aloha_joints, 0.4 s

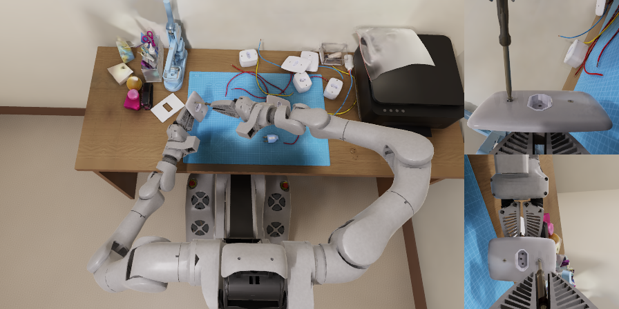R joints 8 -51 -117 -111 -11 3 2, 556 105 193, 38 81 -45, 18 42 89, 12. L joints 99 43 19 -102 27 0 17, 609 204 96, 96 -27 -4, -16 -44 -89, 12. Camera -15 55 1252, 34 -1 -94, 1 -100 2
[1.729, 0.747, 0.337, -1.784, 0.466, 0.004, 0.295, 0.10, 0.132, -0.889, -2.046, -1.940, -0.191, 0.059, 0.040, 0.10]

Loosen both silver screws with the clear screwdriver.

[1.725, 0.748, 0.337, -1.769, 0.464, -0.011, 0.297, 0.00, 0.133, -0.886, -2.050, -1.939, -0.196, 0.059, 0.037, 0.00]
